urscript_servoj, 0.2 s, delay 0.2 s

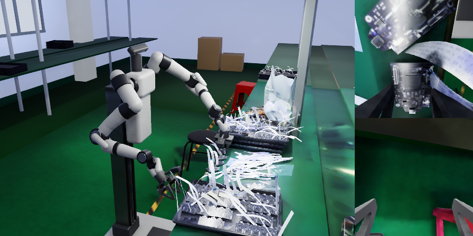R joints 48 28 16 -137 6 36 -3, 379 -306 -52, 75 -12 -65, 3 -98 21, 89. L joints -53 28 -72 -83 -7 44 -59, 514 118 19, -1 0 -100, -100 -1 1, 40. Torso joints 695. Base. Camera 870 -1575 846, -33 88 -34, 93 36 0
servoj([0.8401, 0.4920, 0.2754, -2.3894, 0.0980, 0.6294, -0.0542]) # right
rq_move(2) # right
servoj([-0.9233, 0.4926, -1.2504, -1.4406, -0.1199, 0.7744, -1.0255]) # left
rq_move(142) # left
set_torso([0.695])
set_base([0.000, 0.000, 0.0000])

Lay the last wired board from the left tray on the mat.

servoj([-0.9145, 0.4867, -1.2502, -1.4316, -0.1237, 0.7706, -1.0205]) # left
rq_move(159) # left
set_base([0.000, 0.000, 0.0003])
